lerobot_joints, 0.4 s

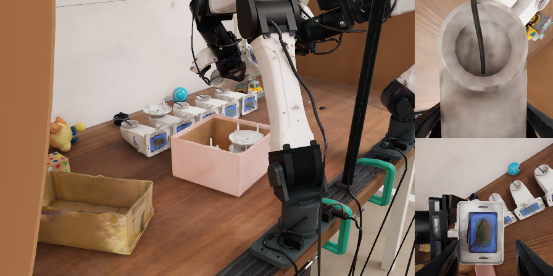R joints 37 54 42 -14 28 49, 301 -124 273, 92 10 -38, -14 -82 -55, 50. L joints -30 118 106 -48 34 -83, 389 -81 199, 7 -69 -72, 68 -49 55, 63. Camera -289 807 480, 61 -69 -40, -75 -66 -1
{"right_j1.pos": 36.9, "right_j2.pos": 54.1, "right_j3.pos": 42.1, "right_j4.pos": -13.8, "right_j5.pos": 28.1, "right_j6.pos": 48.8, "right_grip.pos": 54, "left_j1.pos": -30.1, "left_j2.pos": 118.4, "left_j3.pos": 106.0, "left_j4.pos": -48.0, "left_j5.pos": 34.2, "left_j6.pos": -82.9, "left_grip.pos": 68}

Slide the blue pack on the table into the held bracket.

{"right_j1.pos": 36.9, "right_j2.pos": 54.0, "right_j3.pos": 42.2, "right_j4.pos": -13.8, "right_j5.pos": 28.1, "right_j6.pos": 48.9, "right_grip.pos": 54, "left_j1.pos": -27.7, "left_j2.pos": 119.8, "left_j3.pos": 112.2, "left_j4.pos": -57.7, "left_j5.pos": 32.6, "left_j6.pos": -74.7, "left_grip.pos": 23}
